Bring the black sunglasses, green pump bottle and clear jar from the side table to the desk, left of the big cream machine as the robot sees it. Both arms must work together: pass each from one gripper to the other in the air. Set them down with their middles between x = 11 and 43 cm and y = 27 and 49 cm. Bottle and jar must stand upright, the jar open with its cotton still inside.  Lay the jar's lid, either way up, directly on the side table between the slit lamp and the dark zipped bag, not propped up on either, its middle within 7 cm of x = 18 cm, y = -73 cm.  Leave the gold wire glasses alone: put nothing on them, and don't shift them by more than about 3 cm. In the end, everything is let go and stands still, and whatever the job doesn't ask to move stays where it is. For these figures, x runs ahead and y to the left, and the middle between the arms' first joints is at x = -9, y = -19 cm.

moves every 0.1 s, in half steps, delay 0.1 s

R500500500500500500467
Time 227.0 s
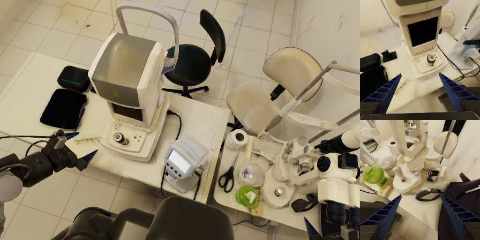C568 R633725242484558580598499521104e596646158 L411694309551558563576504435104e379655200

R500498500500500500467
R500498500500500500481
hold
hold
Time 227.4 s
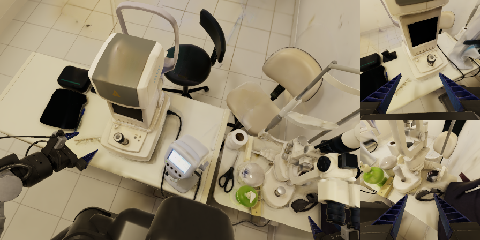C568 R633724242484558580598499521071e596646158 L411694309551558563576504435104e379655200

hold
R500500503e500500500
R505498509503504500500e500502500
R509498518504508499500e500504500
R511498527504510499500e501506502
R515496534507514502500e502510503
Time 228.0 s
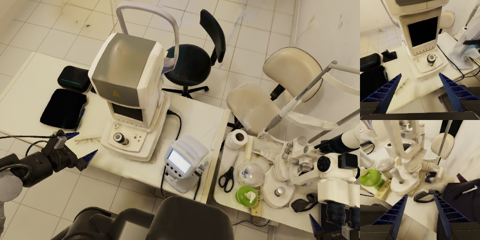C568 R635724245488557582599498515071e596646158 L411694309551558563576504435104e379655200

R520494541508518501500e504512502
R524496543510520500500e502512503
R525494547512522503500e505514503
R527494547511526504500e505516503
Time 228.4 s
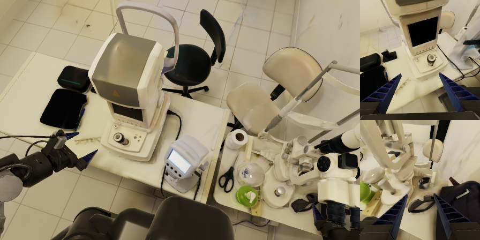C568 R641722254501550586600498499071e596648158 L411694309551558563576504435104e379655200

R527492547511528507500e504516505
R526492546512530508500e504516505
R528494542512532508500e505518506
R524498537510532510500e505518506
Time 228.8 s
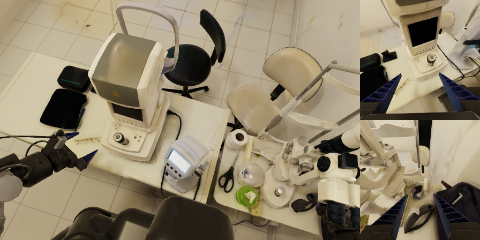C568 R648721263520544588597504476071e597652159 L411694309551558563576504435104e379655200

R523502533509534511500e506520508
R520504528508536514500e506520508
R515508522508536517500e506520508
R510514515505534519500e506518511
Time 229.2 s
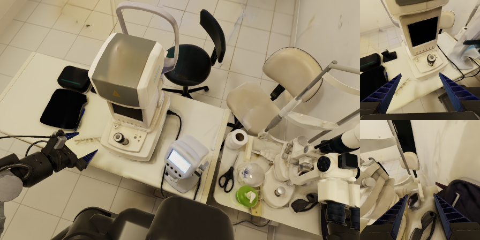C568 R654721268539541582586516451071e598656161 L411694309551558563576504435104e379655200

R503518508502534519500e507518512
R497522502501534517500e506518511
R489526499499534518500e507520512
R481530492496532521500e507520512
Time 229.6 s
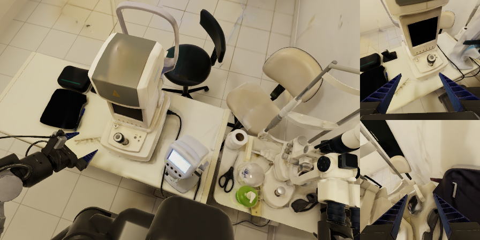C568 R655726268554547569566526430071e600659163 L411694309551558563576504435104e379655200

R473532488496530521500e504518512
R468532482494528518500e506518513
R464532477491526517500e506516513
R460530476489524519500e506516513
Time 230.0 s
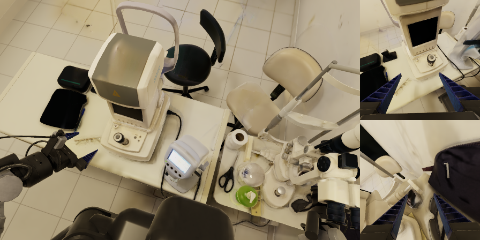C568 R649733263561559553545530416071e601663166 L411694309551558563576504435104e379655200

R458528472488522517500e506516513
R455526472488520514500e506516513
R455524469488518514500e504514512
R455520469487516513500e504512512
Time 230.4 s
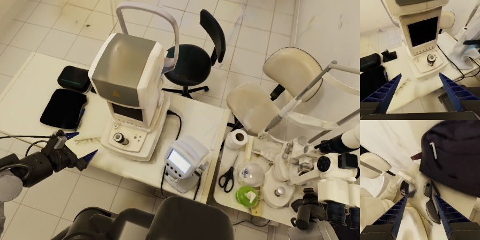C568 R641738256561570537527526407071e602666168 L411694309551558563576504435104e379655200

R459514471487514510500e504512512
R462512474489512509500e503510510
R467508475489510506500e502508509
R473506478491506505500e503506508
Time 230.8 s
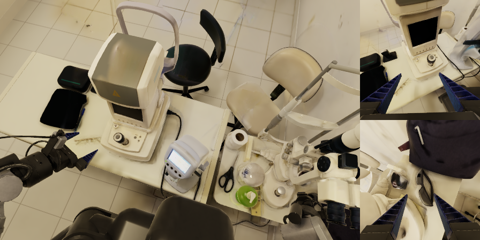C568 R633741250560576524516519403071e603668170 L411694309551558563576504435104e379655200

R476506483494504505500e501504504
R482504487495504504500e501504504
R489502493e501504504
R494502499e501502504
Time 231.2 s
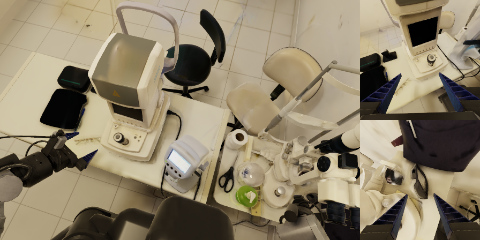C568 R630741247558579520513516402071e603668171 L411694309551558563576504435104e379655200

hold
hold
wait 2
R504508502497500502500e503502508
R515530506495500507500e507506515
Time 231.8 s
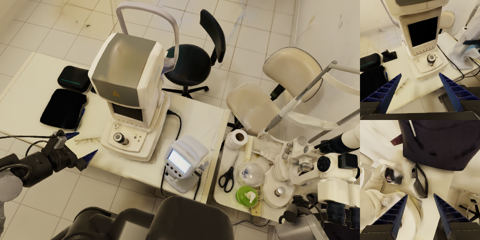C568 R630742247557579520513515402071e603669172 L411694309551558563576504435104e379655200

R529554510494500512500e509510521
R535564508494500515500e509512524
R536554507496502511500e507512522
R527536504498502507500e505508516
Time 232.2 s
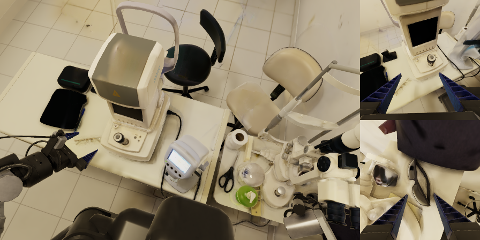C568 R635753249550585517512513402071e605670175 L411694309551558563576504435104e379655200

R514514502e503502508
R504502499
R503500500
hold
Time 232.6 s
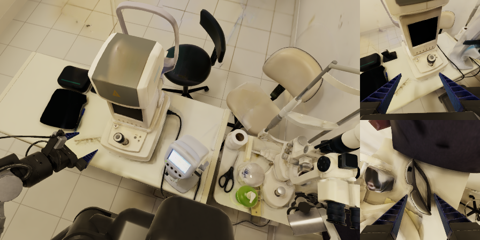C568 R637755250549586517512513402071e605671177 L411694309551558563576504435104e379655200

hold
R500500500500500500494
R500500500500500500494
R500500500500500500487
R500500500500500500487
R500500500500500500487
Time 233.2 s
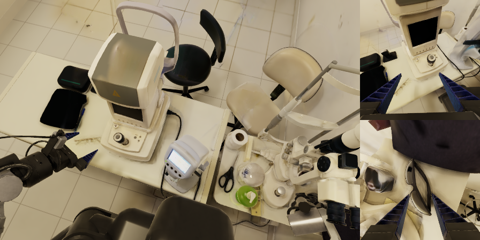C568 R637755250549586517512513402056e605671177 L411694309551558563576504435104e379655200

R500502500500500500487
R499502498498500501487
R498504497498500501487
R498504497500502500494
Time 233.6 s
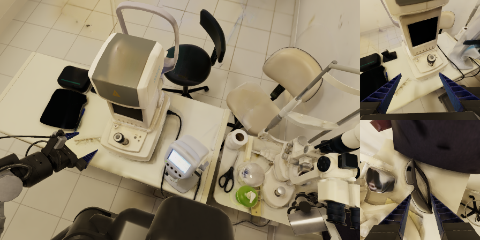C568 R637755250549586517512513402053e605671177 L411694309551558563576504435104e379655200

R498502497500502500494
R496486495500498500494 L503484510502498503494
R493470495500494500504 L506468521506496508494
R492448493501482492500 L511454527512494511487
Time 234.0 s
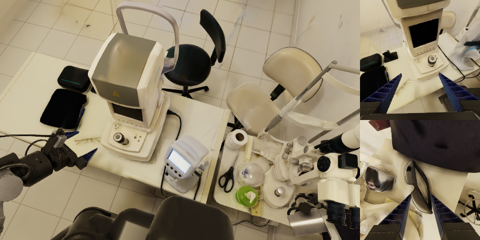C568 R636753249548586517513512402053e604668174 L411691312548558566577507437099e379653201

R484438487504470486500 L514446530512494511487
R479448481504466486500 L513452526510498510487
R480456478504466486500 L509462521510498510492
R478462479506468485500 L505470516509498508500
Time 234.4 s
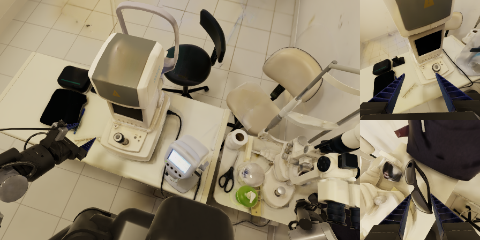C568 R632743245550581531537513408053e599659163 L413681317542555572579517441082e378649203

R478466479506468485500 L508472514508500507500
R477470477507468487500 L506474513507498505500
R480470478507468487500 L506476511507498505500
R478470479507468487500 L506478511505500506500
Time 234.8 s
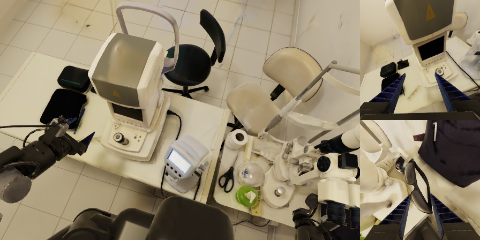C568 R627737240548574548560512421053e588653150 L414675320539553575579523443081e378646204

R479470481509468485500 L506478511505500506500
R478470485510468484500 L504474512508500507500
R477470487510470484500 L506474511509500505500
R475468494513472484500 L507472512509500505500
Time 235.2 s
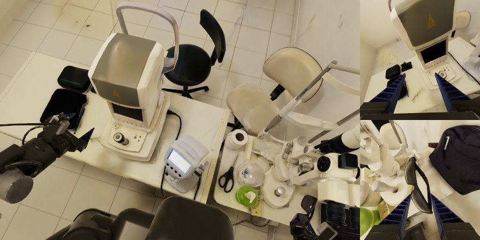C568 R622731238542564564579510439053e575647142 L415670322536551578578529445081e377643205

R478468497515472483500 L507470512508500507500
R474468503515472483500 L506466513509500508500
R473466508516474485500 L506466513512500508500
R471462518520476484500 L508464514513500507500
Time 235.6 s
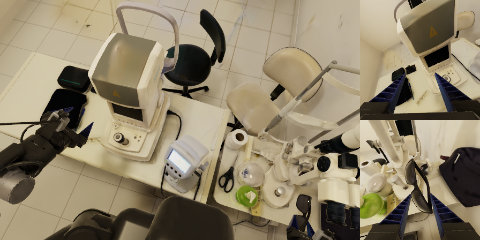C568 R616723239533551580591506459053e566645139 L416663325533547582577537448081e377641206

R472462522521478481500 L508462514512502508500
R469460532522480483500 L508460514513502510500
R469456538525480483500 L506458513515500509500
R468454543526480482500 L507458512517502509500
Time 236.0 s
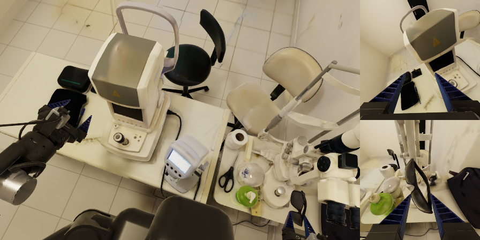C568 R609715246525532591597499474053e560651137 L417655328531540586574547452081e377640207

R468454546528484483500 L507456512517504509500e495508509
R466450553529486482500 L509454511517504509500e493510511
R465450559531486481500 L507452512519502511500
R463448563532488482500 L509450511522502511500
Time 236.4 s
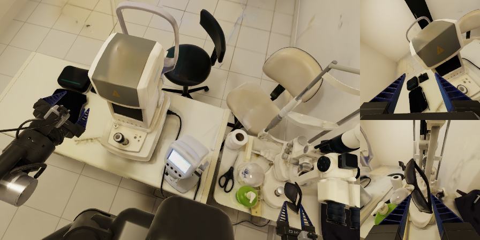C568 R601705256517510598598489484053e557664137 L418646331530531590569558458081e376641208

R464446564532490482500 L510450510522504511500
R459440571532492482500 L510448510524506511500e492518512
R456438576531492481500 L512442511527506512500e490522516
R450432578529492479500 L519440511526506510500
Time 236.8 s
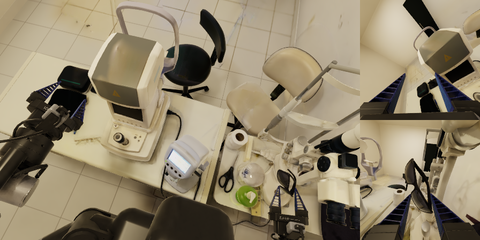C568 R593694270510486598597479487053e556682143 L420634333530516594562571467081e375642210

R450430578527494479500 L523438513526506510500
R447428578523496477500 L530436515525508508500
R446428576521498475500 L532438515523508507500
R445426575520498477500 L537434517525508506500e484512554
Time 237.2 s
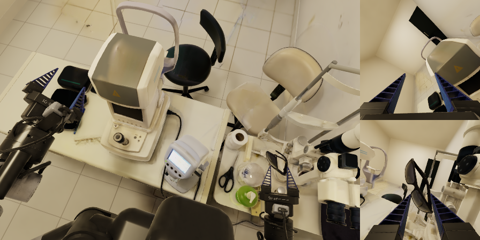C568 R583681287504469595592464485053e559698155 L425621336534501594556580478081e373643216

R446426574517498476500 L542434518524510504500e481514563
R445426572514500476500 L546436519522510503500
R445426572511502476500 L550436521520510502500
R442424572510502474500 L557438524518514501500
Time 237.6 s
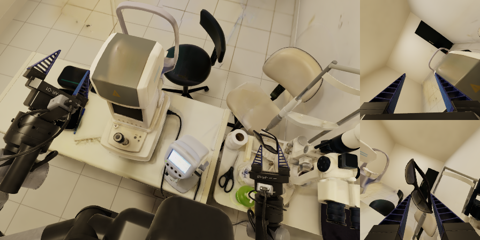C568 R572667302499461592584450480053e567708172 L435608340541487590552584488081e371643229

R441424570509504473500 L561436525519514498500
R441424567506504472500 L568436528516516498500
R441424567504504473500 L572436527515518496500
R443426563504504473500 L572438527513518494500
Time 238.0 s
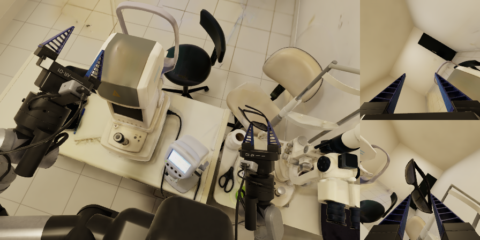C568 R561653317495459591572435475053e578711195 L449594346551475582553585493081e372638245

R447434562502504473500 L575442527511520494500
R462450546501504479500 L556456522508514494500
R474464528502502486500 L535470515505508496500
R488482514501502494500 L519486508
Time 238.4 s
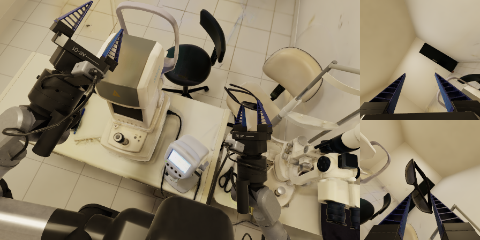C568 R552643327491460591561425474053e585707214 L462585350558468575555583492081e375633255

R498492504 L504496502
hold
R503496500
R502496499
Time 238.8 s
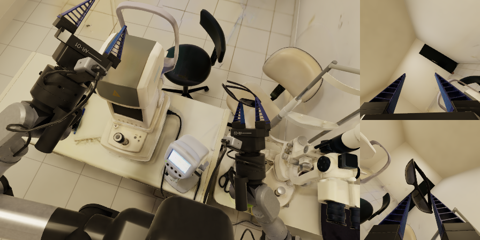C568 R552643328491460591560425473053e586706217 L462584350559468574555583492081e377631258

R502496499
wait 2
L520504499504504505500e503496508
L572514494512512521500e517480525
L636538484521522542500e535460547
L681570471526532558500e553448560
L700608456531538570500e568440566
